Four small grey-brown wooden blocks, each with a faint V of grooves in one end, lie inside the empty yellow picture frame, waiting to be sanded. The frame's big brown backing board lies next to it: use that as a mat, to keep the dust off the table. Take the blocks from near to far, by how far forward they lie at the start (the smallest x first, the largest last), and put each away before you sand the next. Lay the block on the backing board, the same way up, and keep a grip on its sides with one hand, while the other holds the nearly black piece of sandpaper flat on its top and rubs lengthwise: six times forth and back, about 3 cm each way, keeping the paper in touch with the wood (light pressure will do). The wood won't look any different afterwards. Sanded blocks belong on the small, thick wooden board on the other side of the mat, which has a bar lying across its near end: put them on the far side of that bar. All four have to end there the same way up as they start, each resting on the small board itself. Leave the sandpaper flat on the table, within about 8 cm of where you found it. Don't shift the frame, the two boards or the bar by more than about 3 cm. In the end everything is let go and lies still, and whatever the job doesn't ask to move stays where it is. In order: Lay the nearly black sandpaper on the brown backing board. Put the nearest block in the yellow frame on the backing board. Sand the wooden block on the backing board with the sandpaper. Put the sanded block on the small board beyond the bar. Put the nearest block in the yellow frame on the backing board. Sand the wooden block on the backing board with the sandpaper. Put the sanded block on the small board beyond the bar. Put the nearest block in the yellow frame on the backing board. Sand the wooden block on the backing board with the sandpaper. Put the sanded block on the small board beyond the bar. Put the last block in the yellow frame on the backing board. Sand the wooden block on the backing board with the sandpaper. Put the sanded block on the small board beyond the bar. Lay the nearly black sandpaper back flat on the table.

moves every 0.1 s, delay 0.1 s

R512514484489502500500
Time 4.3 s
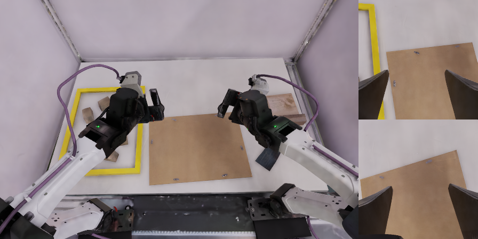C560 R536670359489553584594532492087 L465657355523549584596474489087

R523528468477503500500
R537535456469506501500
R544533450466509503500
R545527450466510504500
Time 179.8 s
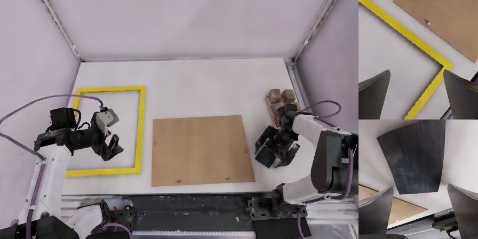C560 R577715326500600498576499434084 L433678332559565548564499423083

R499460491497499500500
R499446493498499500500
R500437496
R499434494
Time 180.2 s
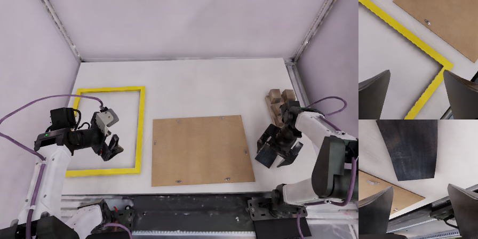C560 R576707325499600496576498434084 L433678332559565548564499423083

R500443497499500500500
R501453502501500500500
R501469500
R500480498
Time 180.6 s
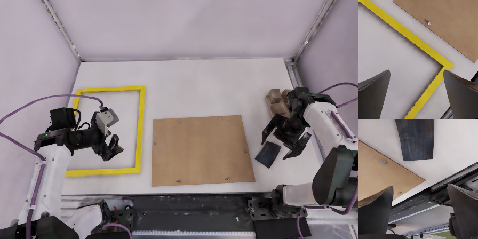C560 R577692327500600498576499434084 L433678332559565548564499423083

R500487497
R500489499
R500489501
R500490502
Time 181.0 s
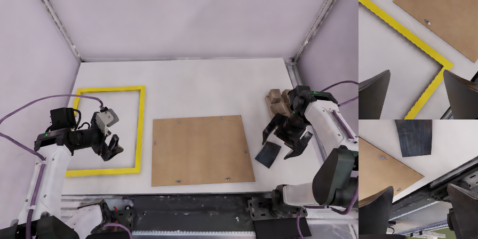C560 R576690326499600496576498434084 L433678332559565548564499423083

R500491502
R501493501
R500496500
hold
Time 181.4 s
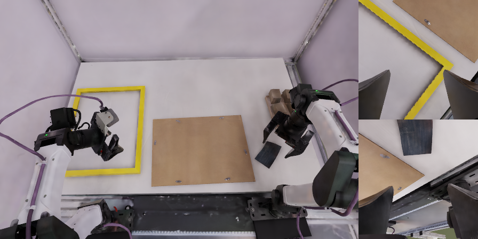C560 R576688327500600498576499435084 L433678332559565548564499423083

hold
hold
hold
hold
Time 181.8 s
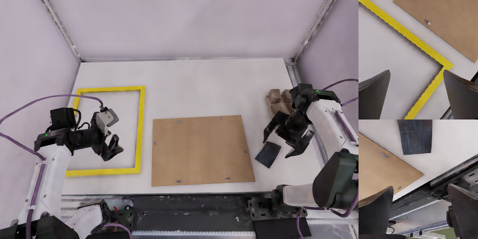C560 R576688327500600498576499435084 L433678332559565548564499423083

hold
hold
hold
hold
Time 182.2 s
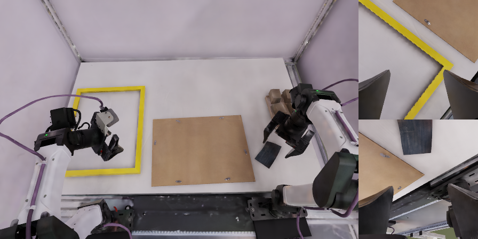C560 R576688327500600498576499435084 L433678332559565548564499423083

hold
hold
hold
hold
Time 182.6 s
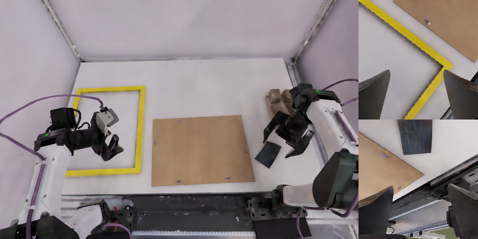C560 R576688327500600498576499435084 L433678332559565548564499423083

done
